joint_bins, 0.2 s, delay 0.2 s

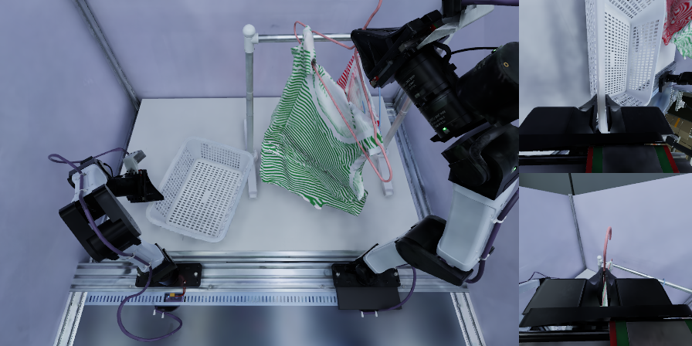R joints 36 85 151 -50 4 -2, 230 -147 681, 81 52 28, 54 -84 2, 4. L joints 38 88 57 -63 47 46, 233 353 115, 41 -61 -68, -25 -79 56, 14. Camera -175 3 951, 51 2 -86, 0 -100 -2

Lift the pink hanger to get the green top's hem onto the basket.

128 129 130 126 129 128 0 128 128 128 128 128 128 0
